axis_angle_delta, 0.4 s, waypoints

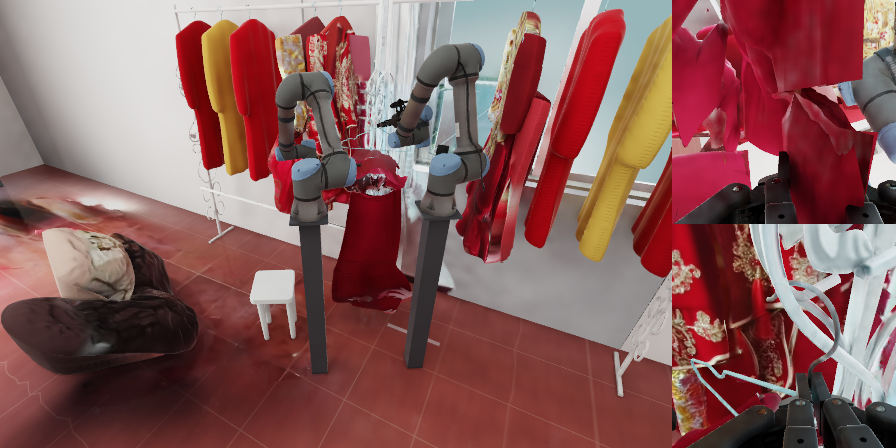R 570 -105 1264, 72 60 -35, 64 -77 0, 5. L 416 20 1085, -23 -97 9, -15 13 98, 24. Camera -1251 210 1756, 85 -3 -52, -5 -100 -2

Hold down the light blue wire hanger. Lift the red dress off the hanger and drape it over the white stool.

right position: 0.0 0.0 0.0; gripper: 4.0
left position: -1.4 2.1 -1.8; rotation: -0.22 0.87 0.45 3.1; gripper: 0.0
